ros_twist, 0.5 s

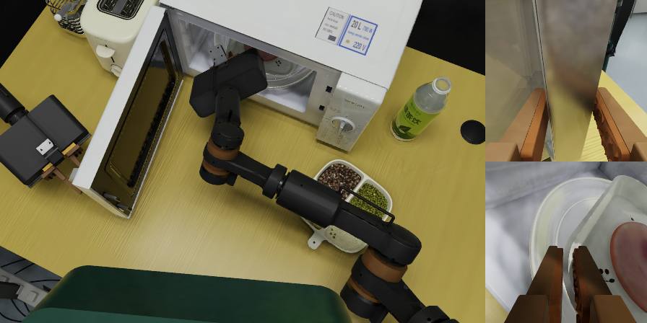R 614 50 105, 84 9 -54, 34 -86 38, 5. L 315 281 140, -60 -75 -26, -78 62 1, 21. Camera 123 -21 886, 32 3 -95, 9 -100 0

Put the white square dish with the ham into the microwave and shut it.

right_twist: {linear: {x: 0.045, y: -0.017, z: -0.034}, angular: {x: 0.00, y: 0.00, z: 0.00}}
right_gripper: {position: 0.000}
left_twist: {linear: {x: 0.000, y: 0.000, z: 0.000}, angular: {x: 0.00, y: 0.00, z: 0.00}}
left_gripper: {position: 0.018}
